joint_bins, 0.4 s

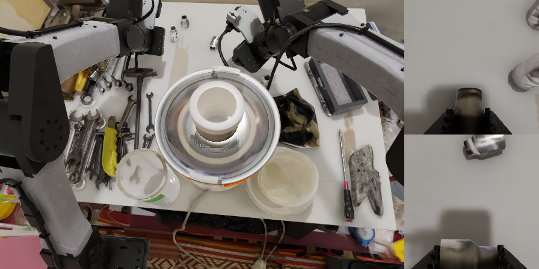R joints 31 139 118 -38 -12 -19, 488 29 50, 32 43 -84, 80 -60 0, 36. L joints -5 124 84 -12 1 1, 538 262 31, 60 -7 -80, -11 -99 0, 22. Camera 86 67 600, 32 7 -94, 9 -100 -4

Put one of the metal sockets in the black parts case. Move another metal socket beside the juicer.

125 124 134 110 148 176 81 122 122 132 106 150 168 43
